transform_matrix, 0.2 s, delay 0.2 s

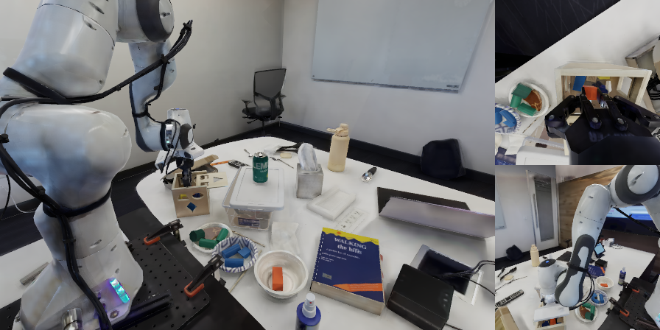R 407 349 97, -2 0 -100, 58 82 -1, 29. Camera -20 -459 646, 62 64 -45, 71 -70 -2
matrix: -0.816 0.577 -0.019 0.407 0.577 0.817 -0.003 0.349 0.014 -0.013 -1.000 0.097; gripper: 0.029

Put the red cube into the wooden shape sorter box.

matrix: -0.816 0.578 -0.002 0.413 0.578 0.816 0.002 0.350 0.003 0.000 -1.000 0.090; gripper: 0.000
